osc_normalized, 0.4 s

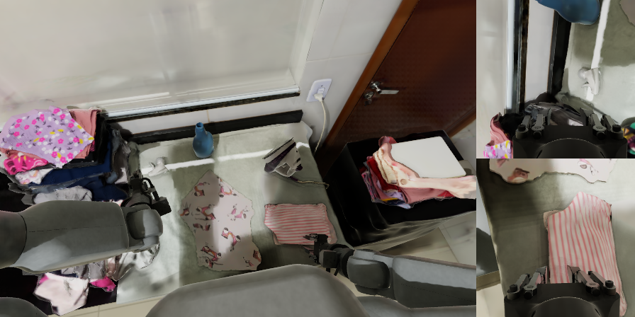R 228 -296 30, 41 18 -90, 90 -24 36, 34. L 492 216 217, 78 17 -60, -58 -12 -80, 48. Camera 104 -32 958, 47 -9 -88, -18 -98 0

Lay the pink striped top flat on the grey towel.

[-0.015, -0.105, 0.136, 0.013, -0.001, 0.001, 0.21, 0.000, 0.000, 0.000, 0.000, 0.000, 0.000, -0.07]
